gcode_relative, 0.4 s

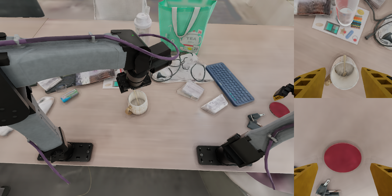R 214 -648 40, 0 0 -100, -71 -71 0, 92. L 243 53 140, 39 18 -90, 40 -92 -1, 60. Camera -70 -8 566, 50 1 -86, 2 -100 1

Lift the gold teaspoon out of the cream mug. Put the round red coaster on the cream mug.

T1 G91 G1 X2.1 Y-0.4 Z-14.0 A0.2 B0.1 C0.0 S93.0
T2 G91 G1 X5.3 Y0.6 Z-17.6 A0.0 B-0.1 C0.2 S46.4
